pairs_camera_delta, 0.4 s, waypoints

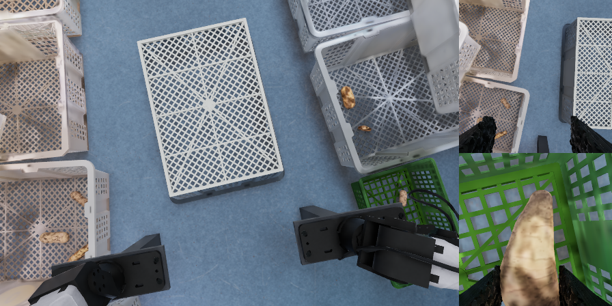R 503 247 776, 35 22 91, 2 97 -24, 40. L -318 -39 285, -11 -32 94, 96 -26 3, 55. Camera 862, 1 -9 -100

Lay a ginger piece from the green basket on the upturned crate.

R: position x=+18 y=-85 z=-105 rotation rx=+0.5 ry=+0.3 rz=-30.1 grip=-40 | L: position x=-33 y=+19 z=+51 rotation rx=-0.5 ry=-2.9 rz=-16.6 grip=-1
